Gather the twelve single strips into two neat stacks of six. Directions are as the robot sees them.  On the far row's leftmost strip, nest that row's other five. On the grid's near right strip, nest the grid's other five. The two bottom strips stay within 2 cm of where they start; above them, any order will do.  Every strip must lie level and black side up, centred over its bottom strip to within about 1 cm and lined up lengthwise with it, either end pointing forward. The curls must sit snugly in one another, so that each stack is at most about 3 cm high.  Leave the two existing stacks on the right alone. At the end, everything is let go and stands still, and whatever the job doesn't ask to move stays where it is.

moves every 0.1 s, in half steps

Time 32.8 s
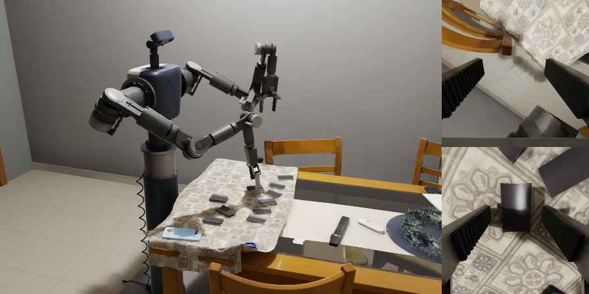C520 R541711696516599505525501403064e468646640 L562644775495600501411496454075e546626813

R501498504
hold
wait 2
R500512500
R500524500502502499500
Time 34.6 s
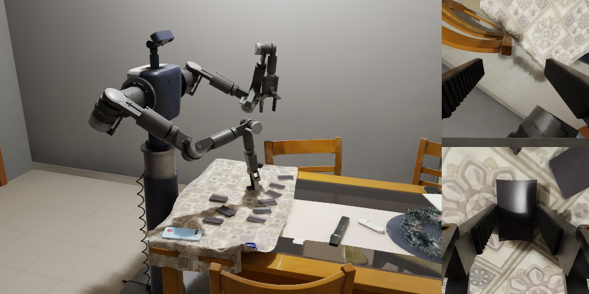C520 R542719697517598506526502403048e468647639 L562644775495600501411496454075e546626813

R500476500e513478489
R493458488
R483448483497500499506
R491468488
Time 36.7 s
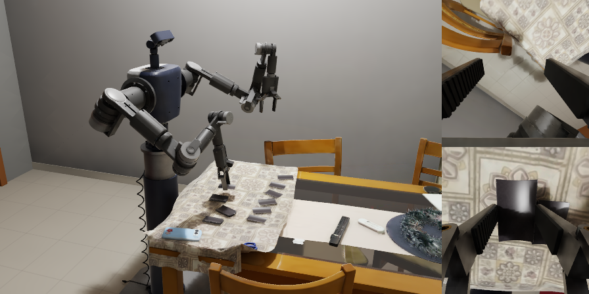C520 R506708678518598497475502403048e461649609 L562644775495600501411496454075e546626813

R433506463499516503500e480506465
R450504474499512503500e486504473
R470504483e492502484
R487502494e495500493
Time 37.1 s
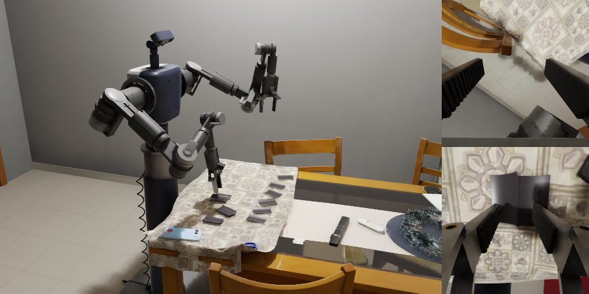C520 R495709672517598495467501406042e458650603 L562644775495600501411496454075e546626813

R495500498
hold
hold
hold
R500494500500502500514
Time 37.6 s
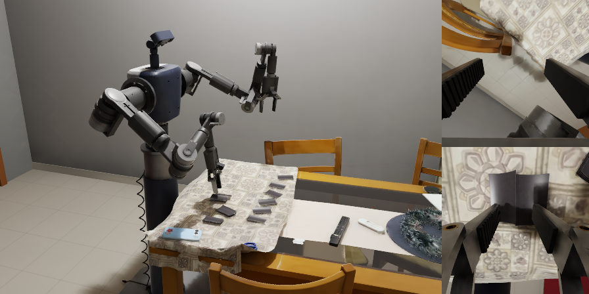C520 R495709672517598495467501406042e458650603 L562644775495600501411496454075e546626813

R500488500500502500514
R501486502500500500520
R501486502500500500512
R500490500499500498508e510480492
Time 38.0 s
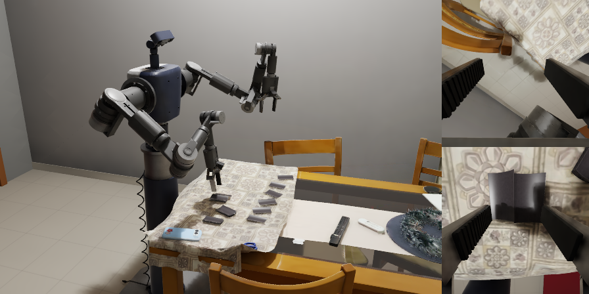C520 R494707672516599494466500406063e459649603 L562644775495600501411496454075e546626813

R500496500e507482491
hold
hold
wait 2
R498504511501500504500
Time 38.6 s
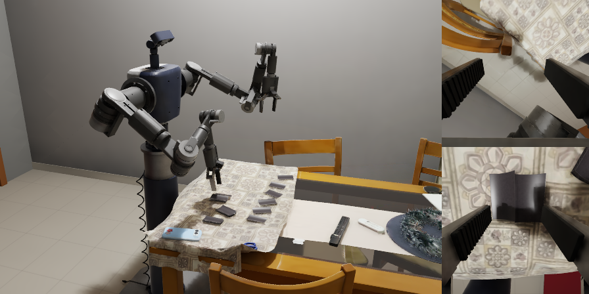C520 R494706672516599494466500406064e460647603 L562644775495600501411496454075e546626813

R493508522503500507500
R492508529505498507500
R492508529505498507500
R491510527503500507500e511492513
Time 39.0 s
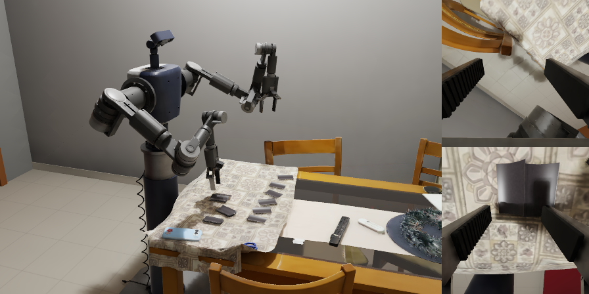C520 R492708677511599497467501406064e461648606 L562644775495600501411496454075e546626813

R491510527503500507500e512488515
R495506521
R493512522502500506500
R491518522503500507500
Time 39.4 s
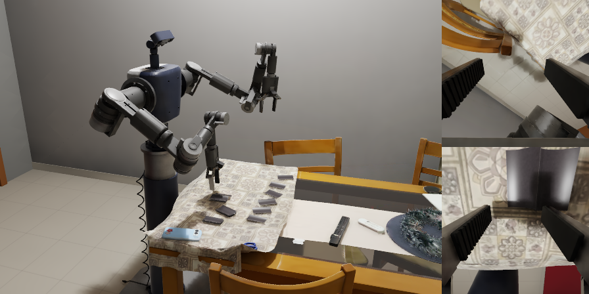C520 R491710682507600498466501406064e462648609 L562644775495600501411496454075e546626813

R491520521503500507500
R491520521503500507500
R491520521503500507500e504500511
R492518520503500507500e504498511
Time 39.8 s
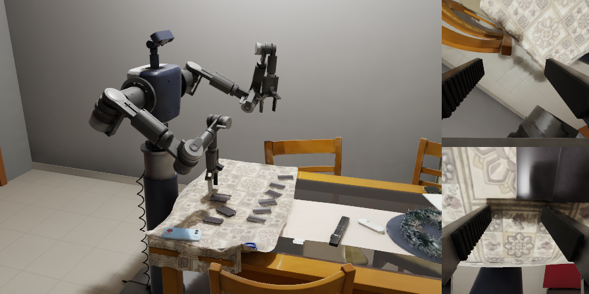C520 R489714686501600501466501406064e462650612 L562644775495600501411496454075e546626813

R495522510
R496526506
R495526504
R502516499
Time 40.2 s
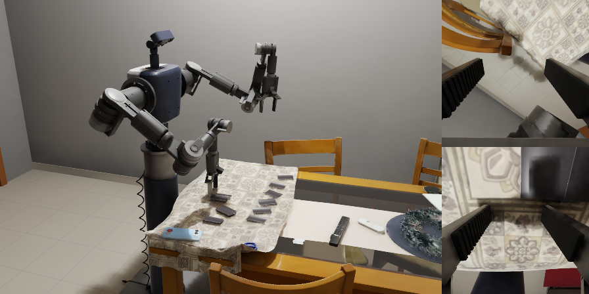C520 R489719687500600501466501406064e462651612 L562644775495600501411496454075e546626813

R509510497
R519506493
R524502491
R517500494
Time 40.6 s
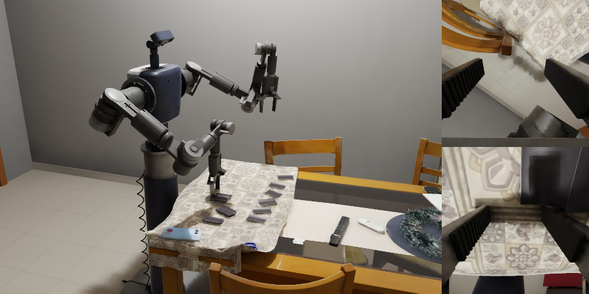C520 R492720686500600501467501406065e462650612 L562644775495600501411496454075e546626813

R519500493500498500500
R525500493
R521500492500496500500
R521500494500494500500
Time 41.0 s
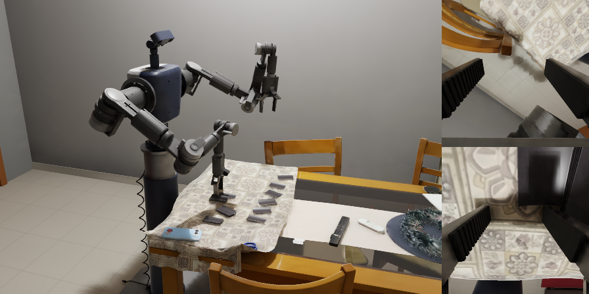C520 R496720685499600502469501405065e462649612 L562644775495600501411496454075e546626813

R526500497500494500500
R523500498500494500500
R522500501500492500500
R527500503500488500500
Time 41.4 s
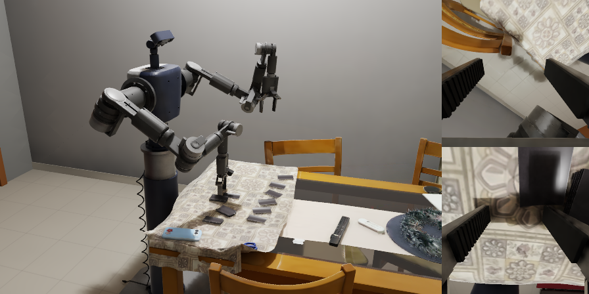C520 R501720685499600502474501403066e464647613 L562644775495600501411496454075e546626813

R520500501500492500500
R509484501499496498500
R502468499500494500500
R520460484
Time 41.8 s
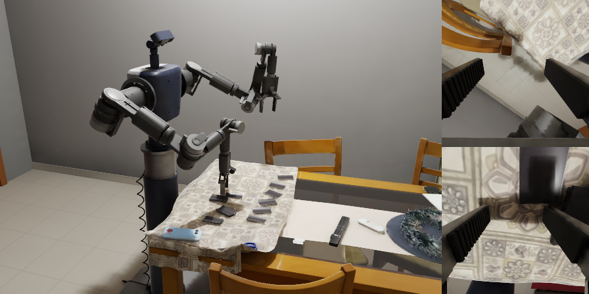C520 R503716684499600501479501402066e465645613 L562644775495600501411496454075e546626813

R538458469500496500500
R531474474
R520490484
R511498489
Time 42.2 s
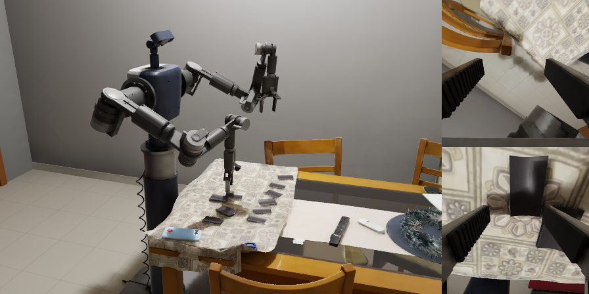C520 R508712680499600501480501402066e467641611 L562644775495600501411496454075e546626813

R509500490
R510500492
R508498493
R506498493
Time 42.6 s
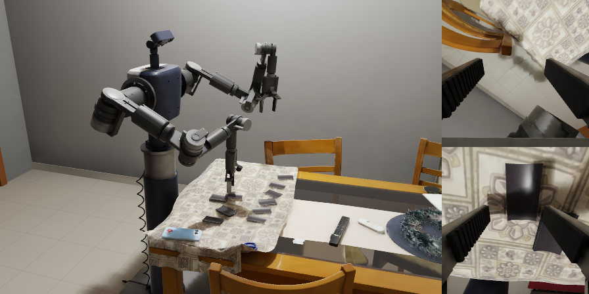C520 R510712678499600501480501402066e467640611 L562644775495600501411496454075e546626813

R506498493
R507500495
R507500495
R505498496
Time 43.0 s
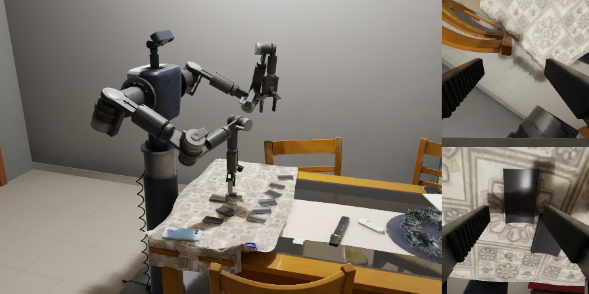C520 R511712677499600501480501402066e467640610 L562644775495600501411496454075e546626813

R503498497
R503500497
R503500497
R505500496
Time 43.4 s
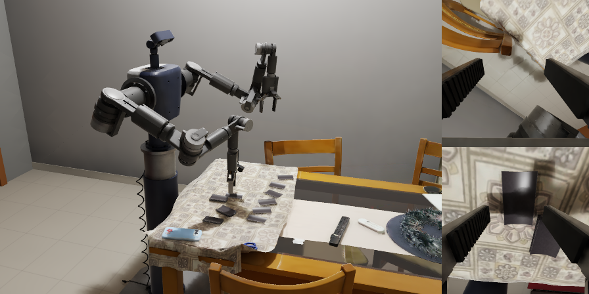C520 R512712676499600501480501402066e467640610 L562644775495600501411496454075e546626813

R505500496
R503500497
R503498497
R506498498
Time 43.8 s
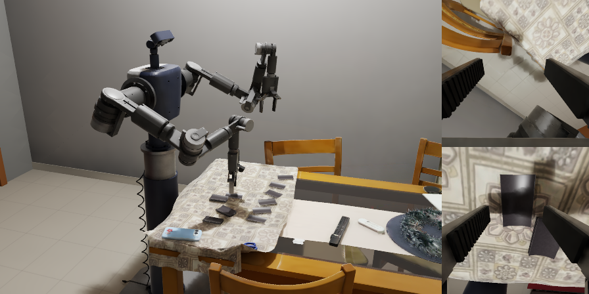C520 R512712676499600501480501402066e467639610 L562644775495600501411496454075e546626813

R504500499
R503500497
R503498497
hold
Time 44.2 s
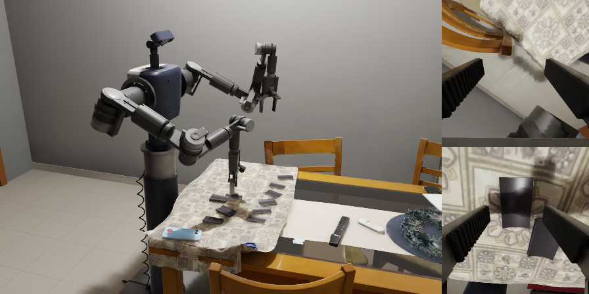C520 R513712675499600501480501402066e467639610 L562644775495600501411496454075e546626813

hold
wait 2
R500512500
R501524502497500499500
R500530500
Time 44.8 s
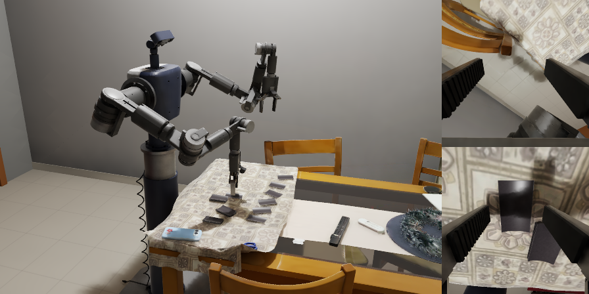C520 R514714675500600500480500402066e467640610 L562644775495600501411496454075e546626813

R499526503
R496524501
R498524501
R498516501
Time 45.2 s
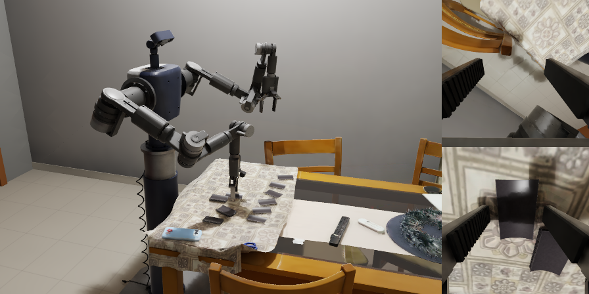C520 R514718675500600500480500402066e466642610 L562644775495600501411496454075e546626813

R498508501500502500490
R500504500500502500490
R498502501500500500486
R498498501500500500494
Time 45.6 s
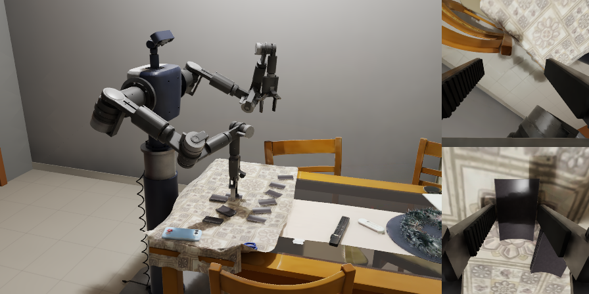C520 R514719675500600500480500402053e466642611 L562644775495600501411496454075e546626813

R500498500500500500490
R500498500500500500492
R500488500500500500494
R498474501
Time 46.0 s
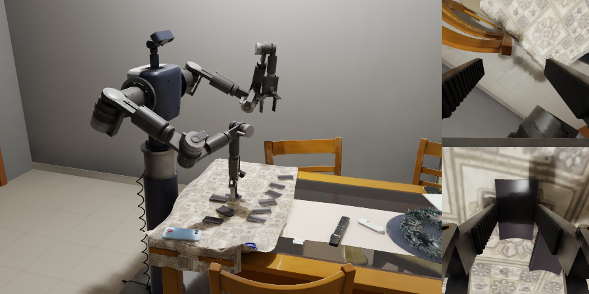C520 R513718675500600500480500402048e466642610 L562644775495600501411496454075e546626813

R487456494
R481446488
R489468489499500498506
R500492496
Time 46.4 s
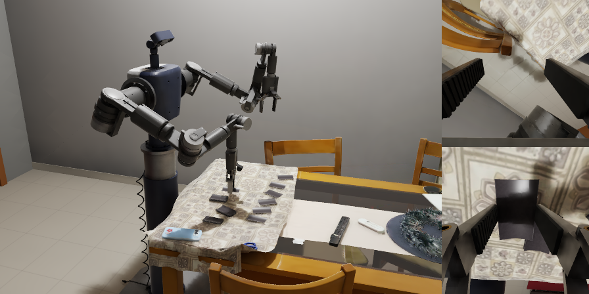C520 R510710674500600500480500402048e466640608 L562644775495600501411496454075e546626813

hold
hold
R477500500501504502500e489522498
R432500500501512502500e465566498
R403500491503522501500e442598498
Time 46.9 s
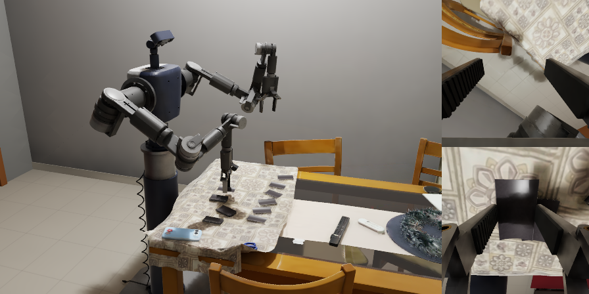C520 R505709673500600499475499403048e464644607 L562644775495600501411496454075e546626813

R419500490504520500500e446584499
R462504495503508501500e472540500
R489504500
hold
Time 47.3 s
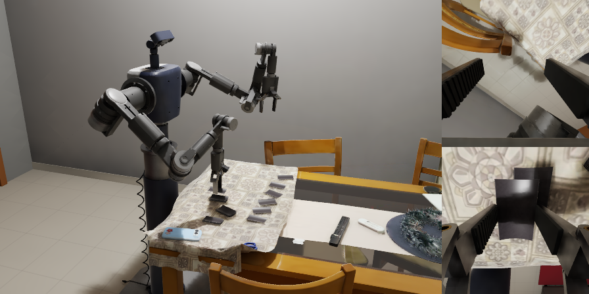C520 R494709672499600500467500406048e457655607 L562644775495600501411496454075e546626813

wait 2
R503504490
R505508479
R505512474
R504512477
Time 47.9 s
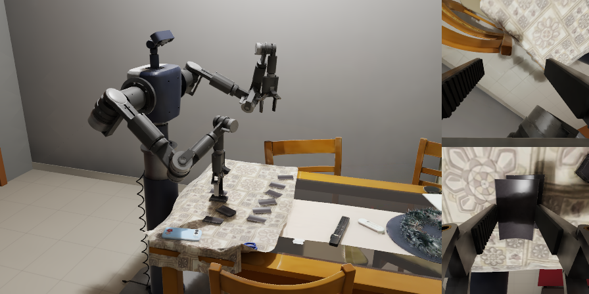C520 R496711668500600500467500406048e456655604 L562644775495600501411496454075e546626813

R503510480
R502508482
R501510491e498492484
R501514497e500492487
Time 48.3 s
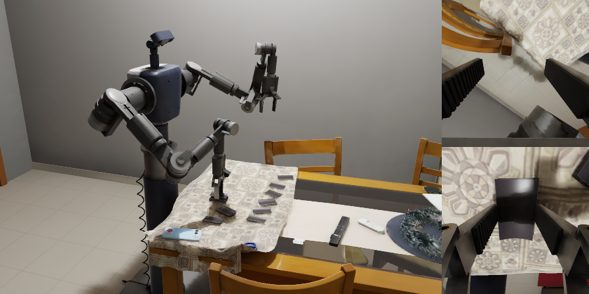C520 R496713666500600501467501406048e454655602 L562644775495600501411496454075e546626813

R500510496499500498514
R499504498499500498506
R500498500500500500516
R500492500500500500511
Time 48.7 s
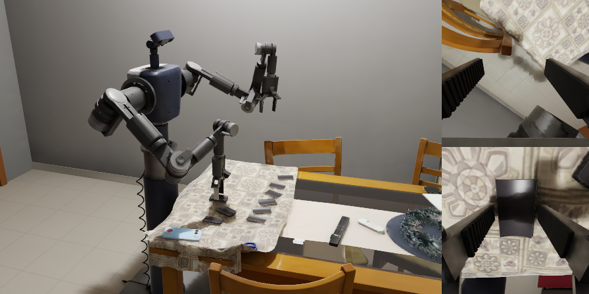C520 R496714665500600500467501406059e455654601 L562644775495600501411496454075e546626813

R500472500500500500509
R500454500
R503468501e516476496
R504490500e509484495
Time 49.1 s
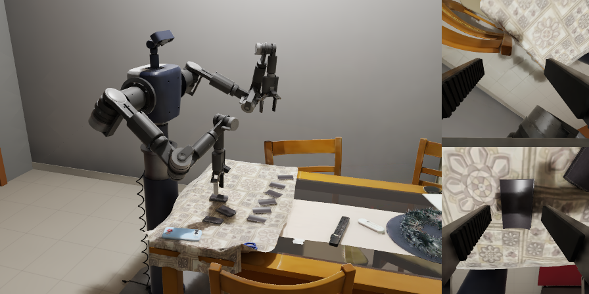C520 R496708666500600501467501406064e457651601 L562644775495600501411496454075e546626813

hold
hold
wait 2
R504500500e503498501
R523500504501496497500e507496506
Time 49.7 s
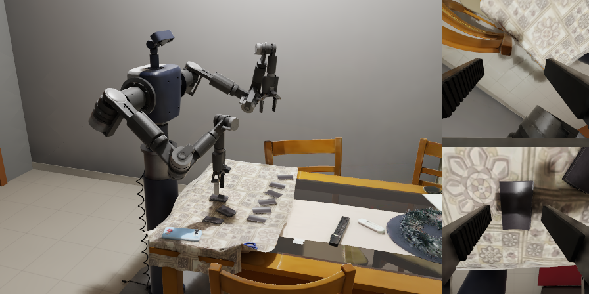C520 R497708665500600501467501405064e457650601 L562644775495600501411496454075e546626813

R547500506502490495500e511494511
R569500506502488495500e515490518
R586500506504486494500e519486523
R596500507504482492500e522484524
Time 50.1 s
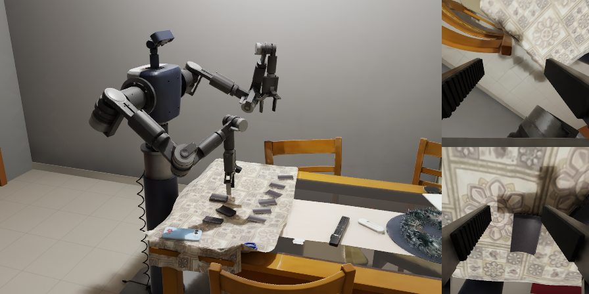C520 R510708666504600503477504403064e460649603 L562644775495600501411496454075e546626813

R603500500503482490500e522480526
R605500495500480489500e523480528
R605502489498478490500e524478530
R598504487499478492500e522478530
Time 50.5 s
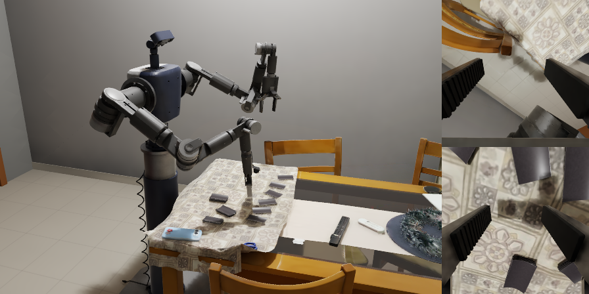C520 R535709664512599504496505400064e465644610 L562644775495600501411496454075e546626813

R588506484497478493500e521480528
R575506483495480493500e519480527
R562506483496482495500e515482524
R550506486496484495500e513484519
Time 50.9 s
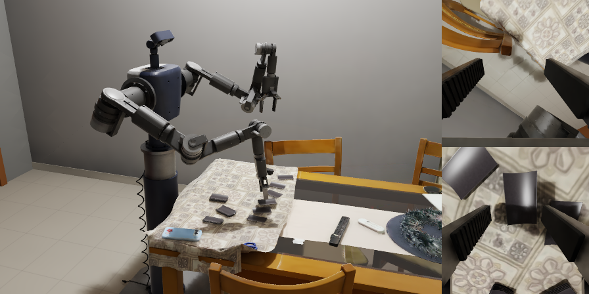C520 R550711660516599503512502401064e468640615 L562644775495600501411496454075e546626813

R536504489497490497500e509488514
R521502492497494499500e505494509
R508500499e501498504
hold
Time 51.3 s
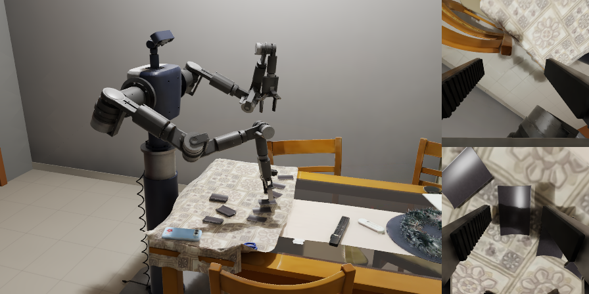C520 R553712659517599503516500401064e470639617 L562644775495600501411496454075e546626813

hold
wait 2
R498512501
R496524501
R494528502502498499500
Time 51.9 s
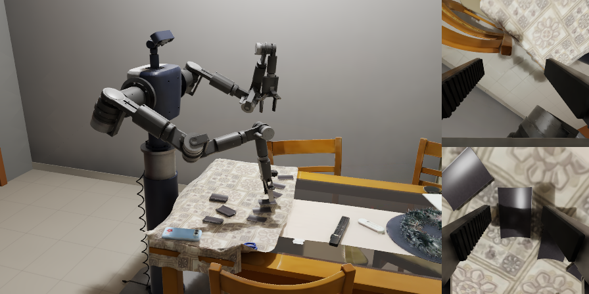C520 R554714659518598503516500401064e469640617 L562644775495600501411496454075e546626813

R494518502
R496518500
R500522500
R498518501
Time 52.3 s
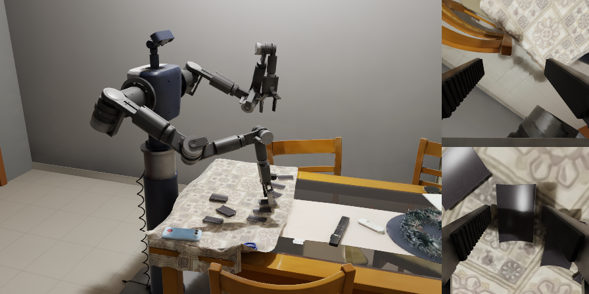C520 R554717659518598504516501401064e468642616 L562644775495600501411496454075e546626813

R497510499500500500492
R500504500500500500492
R500500500500500500486
R500498500500500500493
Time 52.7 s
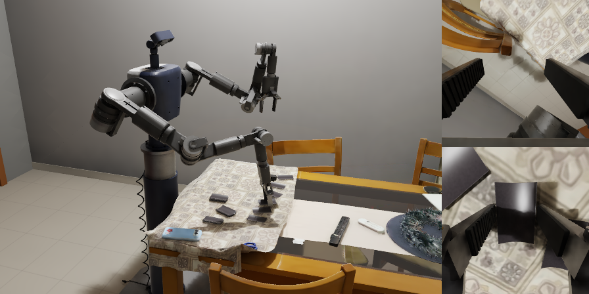C520 R553718659518598504516501401051e468642617 L562644775495600501411496454075e546626813

R499498498500500500491
R499498498500500500494
R500486500500500500495
R500476500500500500495
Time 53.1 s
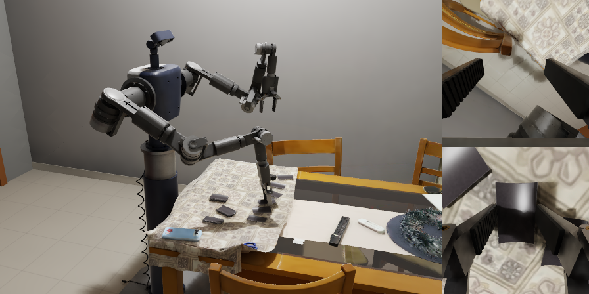C520 R553717660518598504517500401049e468642616 L562644775495600501411496454075e546626813

R495462510500500500505
R488452519
R492468514
R500490504
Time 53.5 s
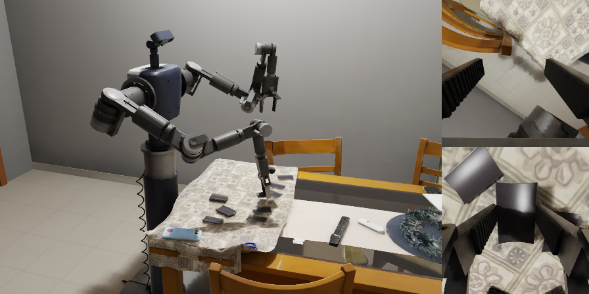C520 R551710662518598504517500401049e469640616 L562644775495600501411496454075e546626813

hold
hold
R498502505498504501500e500502506
R490506519499512503500e501510519
R478512538499520503500e497520533
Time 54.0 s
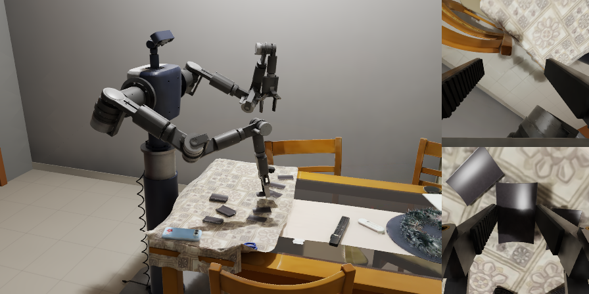C520 R551710663517598502512500401049e469640618 L562644775495600501411496454075e546626813

R469516554499528503500e493530545
R464516565500534500500e491536555
R462510570502538499500e488536560
R461508566502538499500e488532560
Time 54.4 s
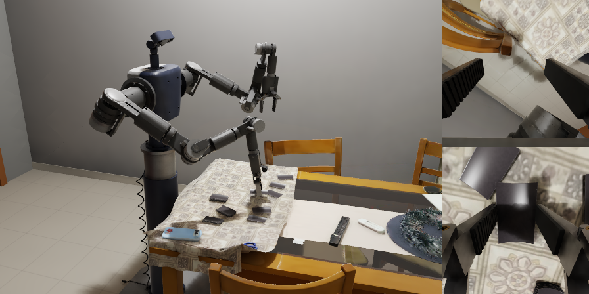C520 R543713675517598496482499402049e467647629 L562644775495600501411496454075e546626813

R467502559502534499500e489526555
R475500548502526499500e490520547
R484500532502514499500e492512529
R491500516e496506512
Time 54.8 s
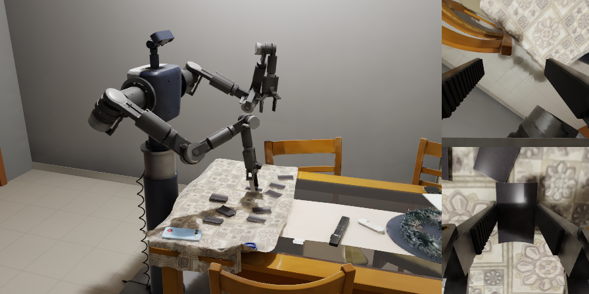C520 R539713683517598494466500406049e466651637 L562644775495600501411496454075e546626813

R498500505
hold
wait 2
R500510500
R498518501
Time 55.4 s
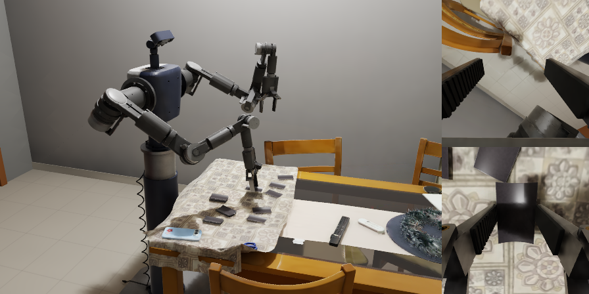C520 R539714683517598494466500406049e465651638 L562644775495600501411496454075e546626813

R498520501
R498518501
R498516501
R499510498500502500514e506492487
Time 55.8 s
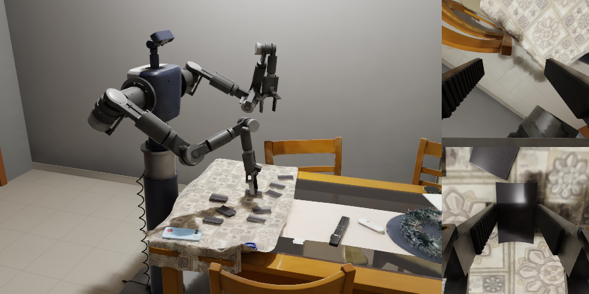C520 R538717684516599495466501406050e465652638 L562644775495600501411496454075e546626813

R499504498500502500505e507488485
R502496493498500501515
R501492497500500500510
R502472499500500500508
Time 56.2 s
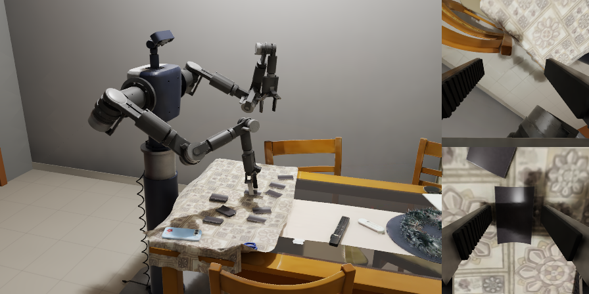C520 R538716683516599494465500406063e466651636 L562644775495600501411496454075e546626813

R500454500
R503468501
R503490501e505490492
Re503494490
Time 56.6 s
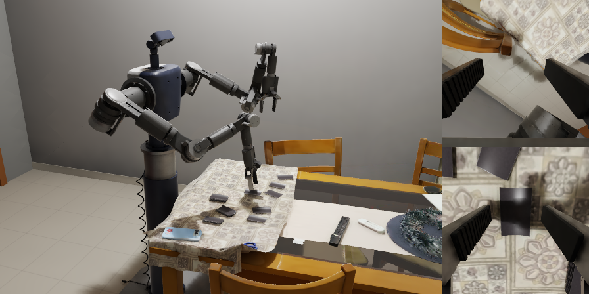C520 R538711684516599495465500406064e467648636 L562644775495600501411496454075e546626813

R503498497
hold
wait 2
R501502491500496500500e498502490
R506504466500490500500e497506474
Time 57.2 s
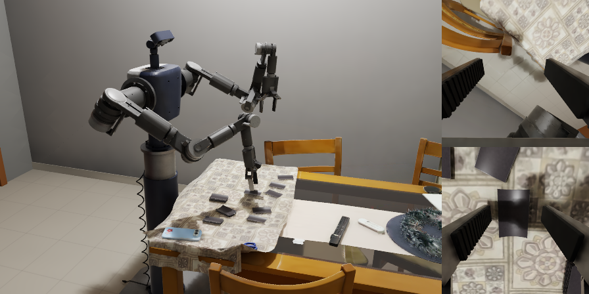C520 R539711682516599494467500405064e467648633 L562644775495600501411496454075e546626813

R513506433501484502500e493508452
R519508403501478504500e490508433
R520506382501474502500e485508420
R518502372500474500500e479508414
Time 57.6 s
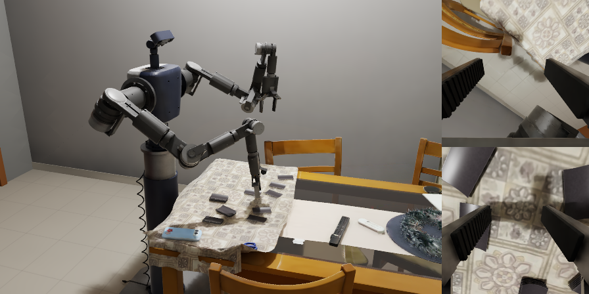C520 R543712662516599498487500401064e465649621 L562644775495600501411496454075e546626813

R516498372499474498500e477504417
R512494384499478498500e477502426
R507494405499484498500e480500441
R506496440499490498500e486500463
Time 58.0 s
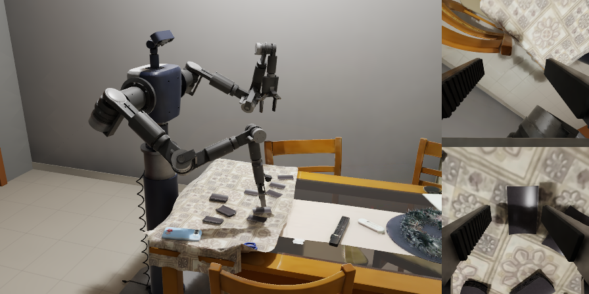C520 R545711642517599500503500400064e461650608 L562644775495600501411496454075e546626813

R503498473e494500483
R500500494
hold
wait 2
R498510501
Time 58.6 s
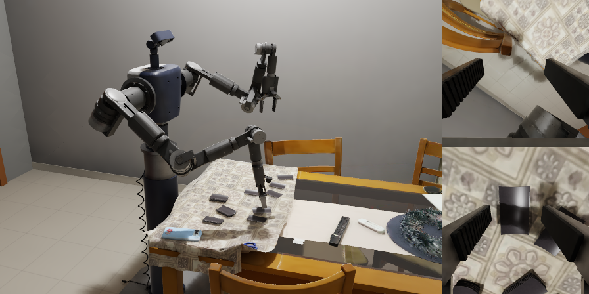C520 R545711640517598500504500400064e461649606 L562644775495600501411496454075e546626813

R498524501
R496530501
R494524502
R496522501
